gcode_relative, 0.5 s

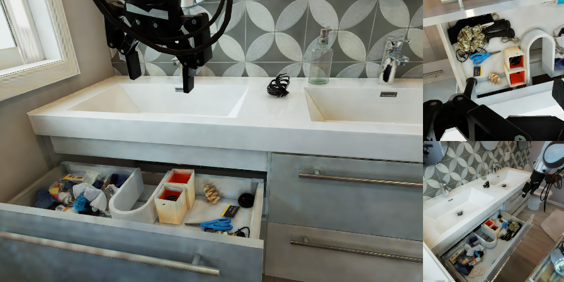R 355 -46 174, 17 14 -97, 1 99 15, 88. Camera 19 -272 274, 82 36 -44, 38 -92 -5

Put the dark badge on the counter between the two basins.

G91 G1 X65.0 Y-2.9 Z-112.1 A7.8 B-3.7 C-3.9 S57.3
